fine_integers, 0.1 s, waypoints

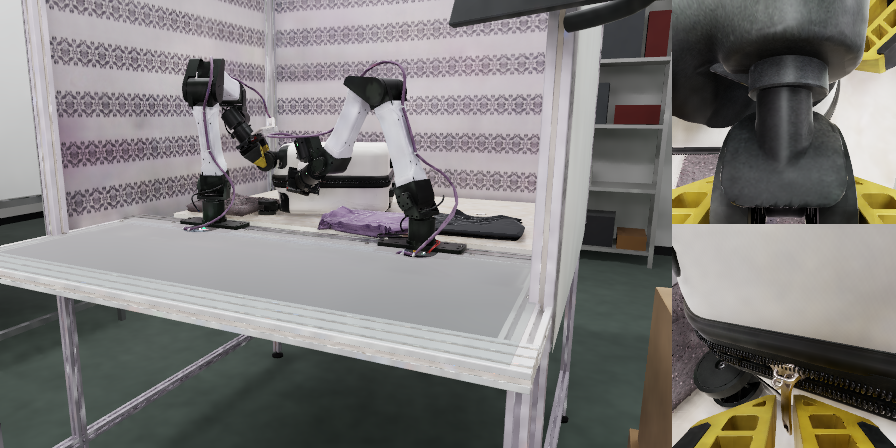R 204 160 86, 58 72 -39, 67 -69 -27, 6. L 223 278 158, 19 -56 -81, -95 -30 -2, 43. Camera -1213 -687 312, 88 44 -20, 45 -89 0
20428,16005,8566,-21036,-6422,-12176,616,22289,27757,15829,21663,-16032,7200,4347

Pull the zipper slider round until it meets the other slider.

22382,10748,8573,-21513,-6488,-12199,0,20952,28573,16026,21756,-16443,6177,0
